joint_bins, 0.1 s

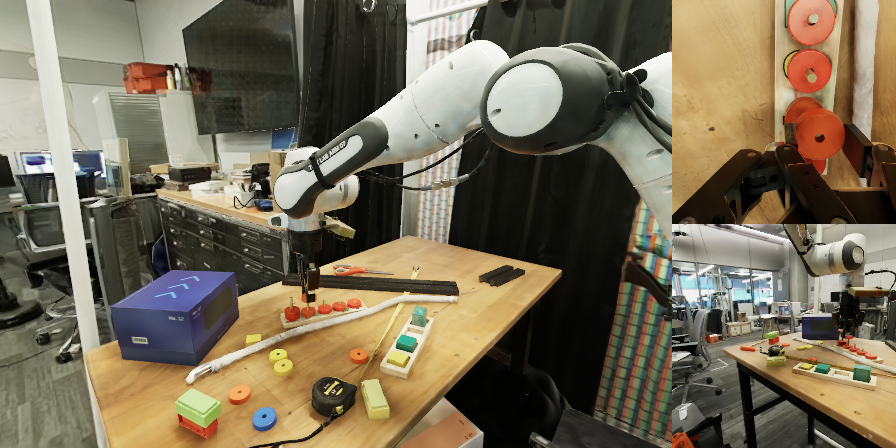R joints -1 33 4 -87 -1 120 -62, 702 28 69, 0 0 -100, -90 43 0, 36. Camera 115 474 432, 71 -66 -25, -68 -73 -3

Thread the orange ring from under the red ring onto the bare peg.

128 129 128 129 128 128 128 0
